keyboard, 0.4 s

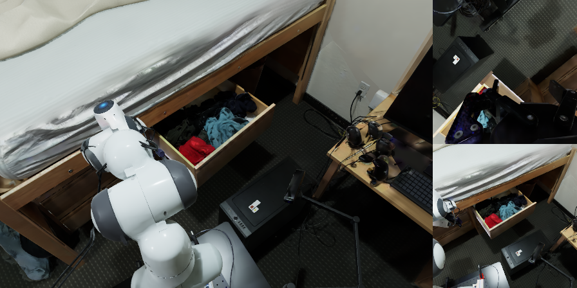R -304 1070 648, 14 99 -2, -99 14 7, 88. Camera 855, 0 82 57, 100 0 0

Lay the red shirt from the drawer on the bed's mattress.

> d59 f49 w74 i4 e10
